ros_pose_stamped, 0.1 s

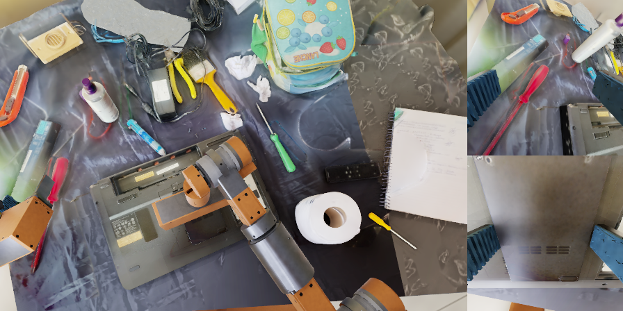R 429 63 52, -2 0 -100, 34 -94 -1, 88. L 466 395 130, 78 0 -62, 30 -88 37, 88. Camera 336 48 800, 28 -8 -96, -5 -100 7
right_pose: {position: {x: 0.4290, y: 0.0633, z: 0.0521}, orientation: {x: -0.985, y: -0.173, z: 0.007, w: 0.004}}
right_gripper: {position: 0.0876}
left_pose: {position: {x: 0.4665, y: 0.3951, z: 0.1304}, orientation: {x: 0.873, y: 0.221, z: 0.422, w: 0.105}}
left_gripper: {position: 0.0880}

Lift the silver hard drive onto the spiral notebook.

right_pose: {position: {x: 0.4291, y: 0.0627, z: 0.0588}, orientation: {x: -0.985, y: -0.174, z: 0.009, w: 0.004}}
right_gripper: {position: 0.0880}
left_pose: {position: {x: 0.4665, y: 0.3950, z: 0.1304}, orientation: {x: 0.873, y: 0.221, z: 0.422, w: 0.105}}
